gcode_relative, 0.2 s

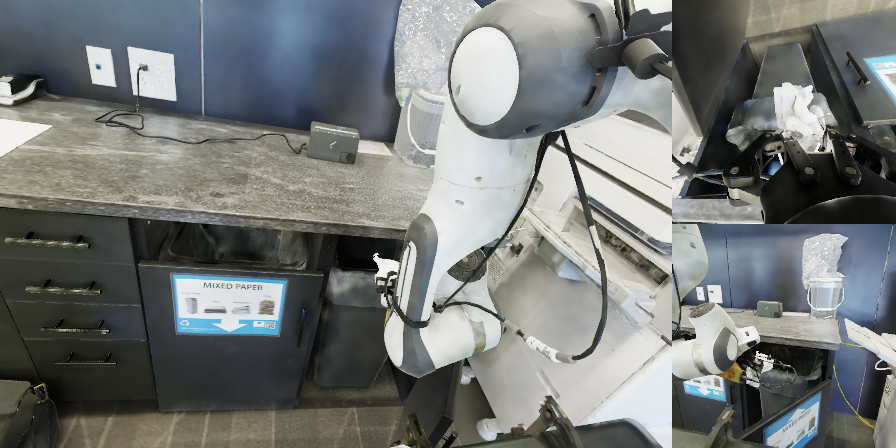R 564 9 -118, 59 -13 -80, 22 97 1, 41. Camera 17 363 433, 81 -25 -53, -18 -97 19

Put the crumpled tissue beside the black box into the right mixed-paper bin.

G91 G1 X26.4 Y-9.3 Z-8.7 A-0.6 B-2.9 C0.9 S1.2
